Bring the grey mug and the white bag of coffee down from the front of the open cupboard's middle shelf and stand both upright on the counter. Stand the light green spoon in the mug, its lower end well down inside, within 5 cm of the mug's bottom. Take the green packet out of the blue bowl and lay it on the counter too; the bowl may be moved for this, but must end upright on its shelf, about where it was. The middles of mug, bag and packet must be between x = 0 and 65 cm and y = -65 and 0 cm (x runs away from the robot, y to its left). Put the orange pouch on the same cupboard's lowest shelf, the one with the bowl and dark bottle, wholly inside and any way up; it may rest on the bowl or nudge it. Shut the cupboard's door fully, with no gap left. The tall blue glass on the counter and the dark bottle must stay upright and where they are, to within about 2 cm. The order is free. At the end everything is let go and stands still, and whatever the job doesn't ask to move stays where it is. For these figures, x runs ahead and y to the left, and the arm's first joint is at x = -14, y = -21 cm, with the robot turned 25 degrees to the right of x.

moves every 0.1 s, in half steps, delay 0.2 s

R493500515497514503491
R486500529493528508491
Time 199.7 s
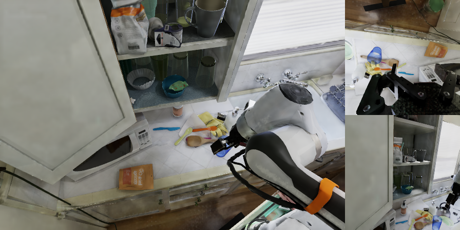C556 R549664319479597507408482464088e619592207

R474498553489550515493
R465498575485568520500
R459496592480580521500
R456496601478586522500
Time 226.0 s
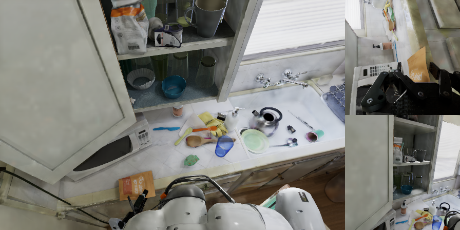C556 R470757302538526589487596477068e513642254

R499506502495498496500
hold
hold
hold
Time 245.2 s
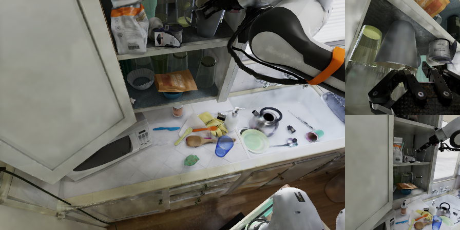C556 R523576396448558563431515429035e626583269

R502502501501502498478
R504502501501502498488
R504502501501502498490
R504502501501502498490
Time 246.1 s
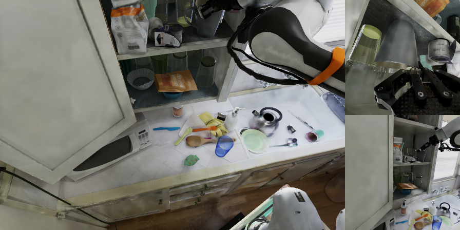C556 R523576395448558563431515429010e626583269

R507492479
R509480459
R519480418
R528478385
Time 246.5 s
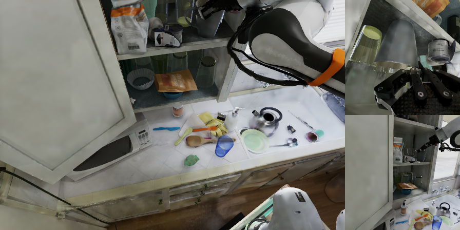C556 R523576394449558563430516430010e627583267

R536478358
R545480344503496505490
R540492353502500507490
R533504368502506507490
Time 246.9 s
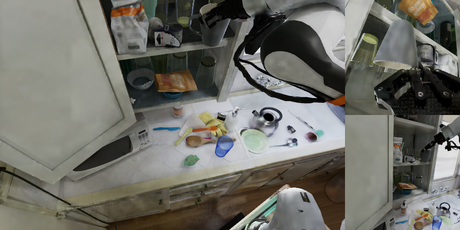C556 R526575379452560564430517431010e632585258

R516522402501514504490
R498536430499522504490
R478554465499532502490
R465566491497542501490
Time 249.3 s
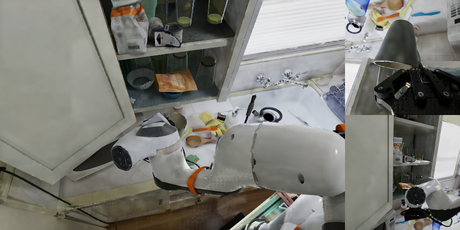C556 R495672356528561574404517522010e574578261

R434670470506484502490
R437662469504480501490
R447640470501472503490
R454624468499466502490
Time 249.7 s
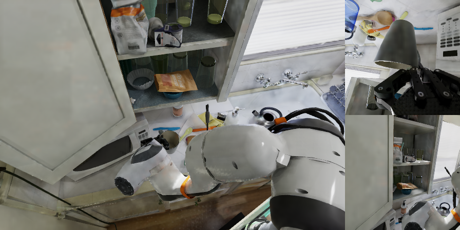C556 R489700350524558578403517517010e560584271

R465612474499468502490
R474604477497472501490
R481594487497480501490
R483586494499488502490
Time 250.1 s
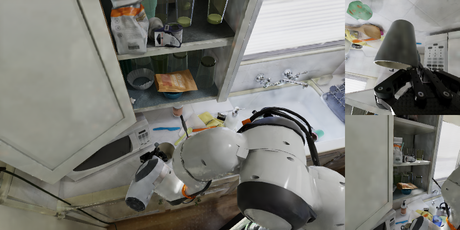C556 R484720345513557581401516504010e551591277

R485568501500494500490
R479554506
R476536509
R475524511
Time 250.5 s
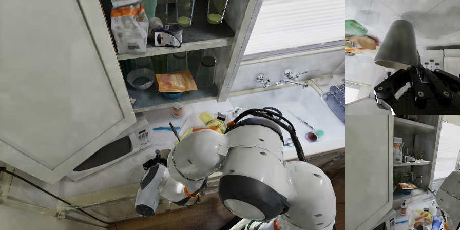C556 R485736343507559581401516496010e544598281

R478516510
R480514510
R480506508
R482500509
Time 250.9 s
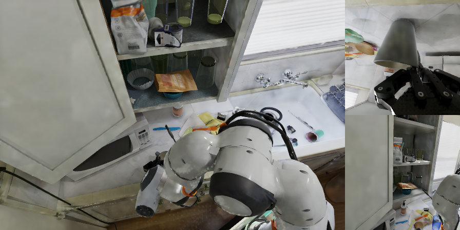C556 R484742343506559580401516496010e541602283

R485500508
R485500508
R485500508
R485500508
R485500506
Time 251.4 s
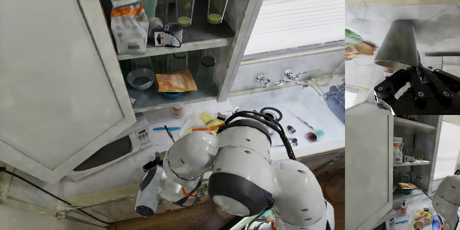C556 R483742343506559581401516496010e541603283

R491502503
R495502503
hold
hold
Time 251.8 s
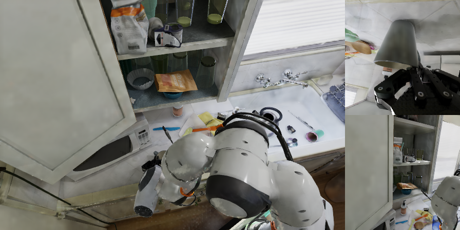C556 R481742344505558582401516496010e540603283

hold
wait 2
R503502499498500499522
R503502499498500499522
R503502499498500499522
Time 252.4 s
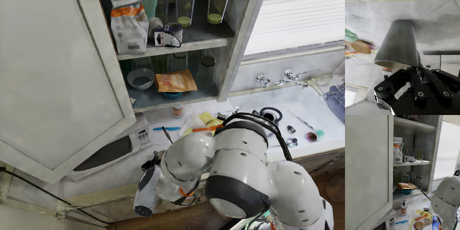C556 R481742344505557582401516496010e539604283

R501502496498500499512
R501502496
hold
hold
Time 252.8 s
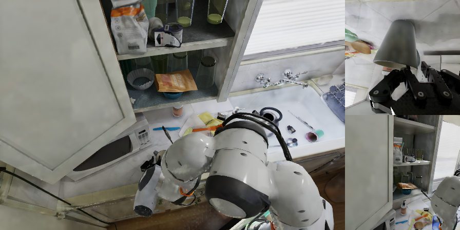C556 R481742344505558582401516496033e539604283

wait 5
R501472484499498497500
R502446469
R501430465497492489500
R507418466498486480500
R515428482497474465500
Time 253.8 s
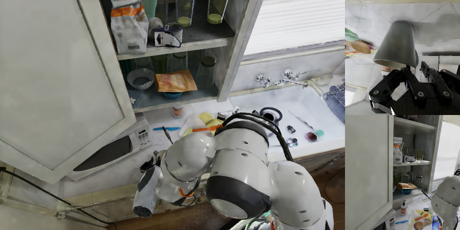C556 R480741342505559581402517494032e540602282

R520444492496464454500
R524458504494450437500
R525468513490440421500
R527470520488432410500
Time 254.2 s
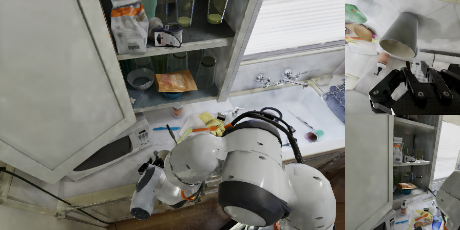C556 R480733340504559580408534480032e544597279

R526470523488426403500
R526468523487424399500
R525468521487422399500
R523468520488422397500
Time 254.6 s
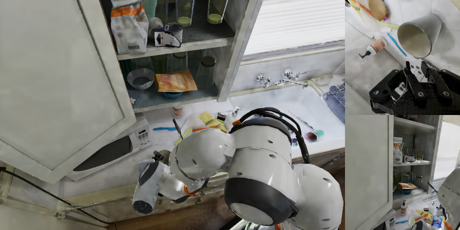C556 R481732342505562578439564453032e547595279

R523468520486420396500
R523468520486420396500
R520468521486420396500
R518470521487428405500
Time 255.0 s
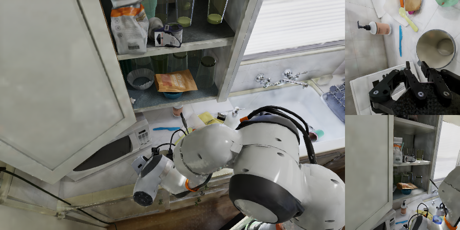C556 R484729346507565576510575435032e550593280

R515472520488434416500
R514480521487446430500
R515486524487454443500
R522496528483466455500
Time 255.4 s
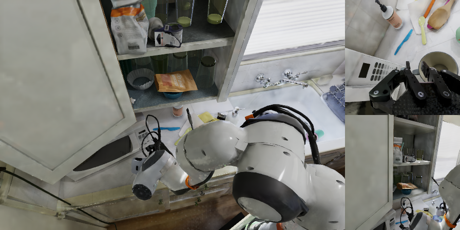C556 R486727349511566575565552445032e551592280

R525502532481472462500
R530512537478482470500
R530520542476488477500
R536534545473498487500
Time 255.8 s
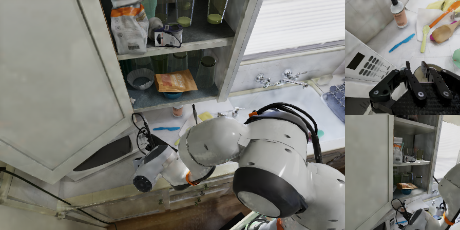C556 R489727352514568572584530455032e552592282

R536546550469504492500
R544564559465514499500
R548576564461522504500
R555590575454530510500
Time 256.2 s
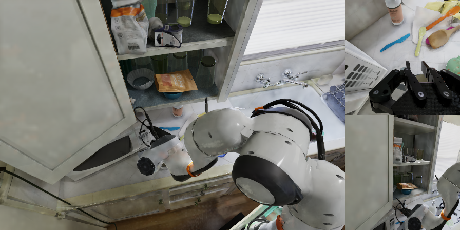C556 R496731359519577561588514455032e555594287

R558600580451534513500
R549592573458532513500
R536582563464528513500
R511558535476518509500
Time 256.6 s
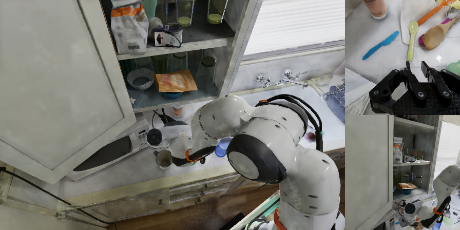C556 R507743369523589538580505440032e558599298

R493536515488510504500
R484518499495504503500
R482508492
R488502492
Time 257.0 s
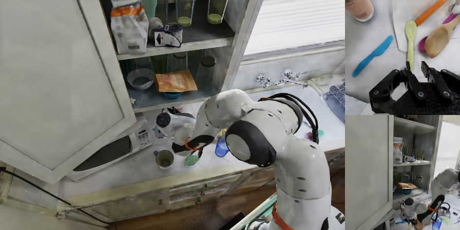C556 R512751376522594525574500433032e561606307

R493502496
R497502497
hold
hold
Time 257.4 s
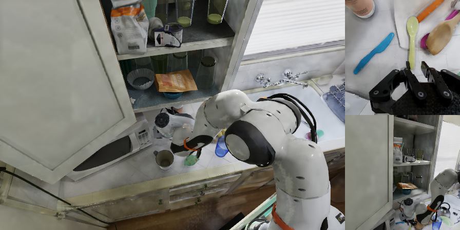C556 R510751376521595524574501433032e561607307

hold
hold
hold
hold
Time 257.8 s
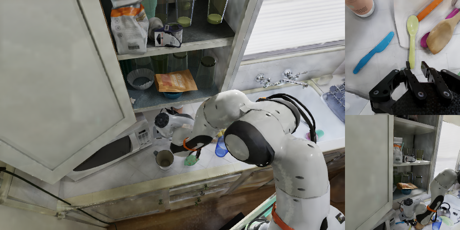C556 R510752375521595524574501433032e561607307

hold
hold
hold
R504514506501502498500
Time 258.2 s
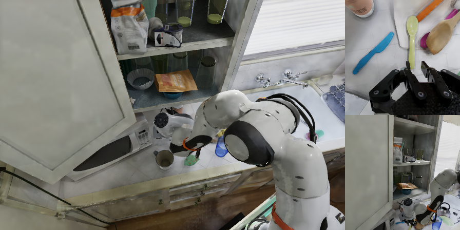C556 R510751375522595524574500433032e560607308

R509528511503504497500
R510538516504504495500
R511546518506504496500
R508546520505502497500
R508542521507500498500
R508538521506498500500
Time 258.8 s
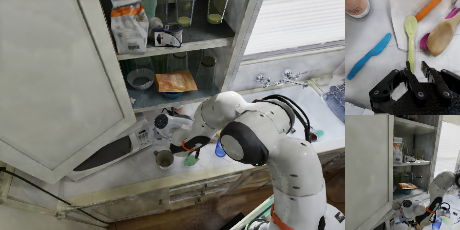C556 R512756376524594523572498431032e559610309

R505536523506498502500
R500526519506498502500
R497518516505498504500
R494510513505498504500
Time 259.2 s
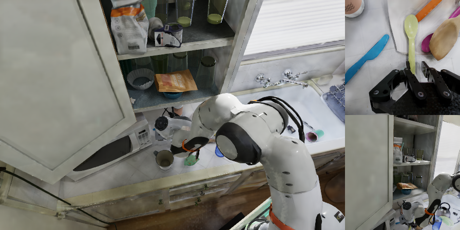C556 R514761378527594523572497430032e557614311

R494504511505498504500
R495502509505498504500
R495502509505498504500
R496504505505498504500
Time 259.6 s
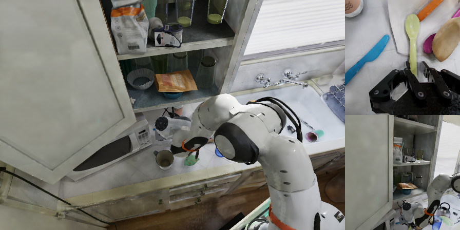C556 R514763379527593523572497430032e557616312

R499504504
hold
hold
hold
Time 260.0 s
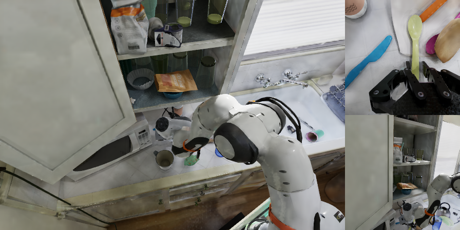C556 R513763380525593526572500431032e557616312

hold
R501498496
R501498496
R501498496
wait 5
R502496501
R502496501
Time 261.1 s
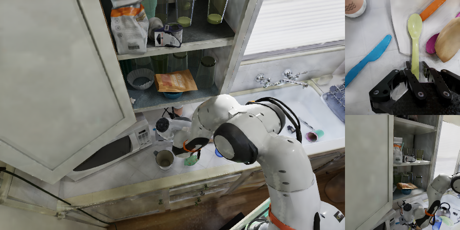C556 R513764379525593526572500431032e556616312

R502496501
R500496500
R500496500
R500496500500500500468
R500496500500500500468
R501498498500500500471
R501498498500500500482
R501500498498500499483
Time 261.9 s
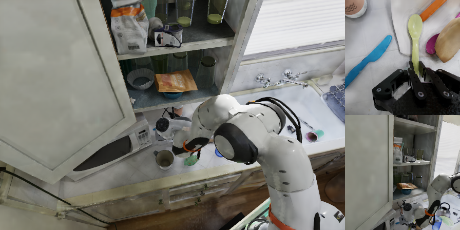C556 R513763380525593526572500431018e557616312

R500500500500500500483
R500500500500500500483
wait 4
R509472486
R515444473
R515408448497496501490
R514382425497494501490
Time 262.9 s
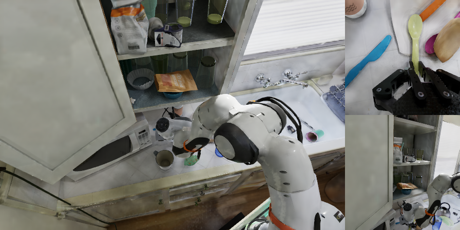C556 R513762379525593526572500431018e557614311

R502370393492488504490
R493368369491484503490
R486366352486478504490
R484368343486474504490
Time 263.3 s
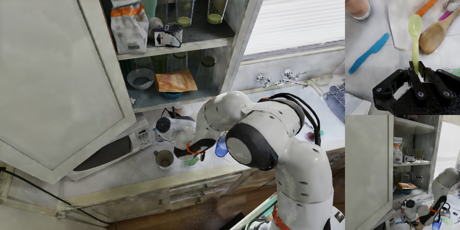C556 R512748370522594527575502434018e561602302

R484366343487474502490
R488366346489472503490
R491374360489474501490
R495382374491476501490
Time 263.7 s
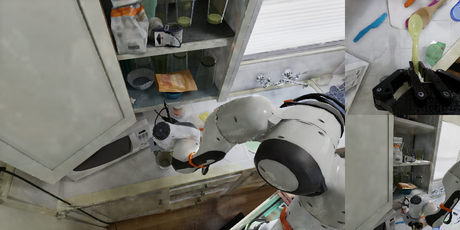C556 R506730348515596524582501443018e568587286

R496396398491484503490
R491410413487488506490
R485426436485496512490
R478440451482502515490
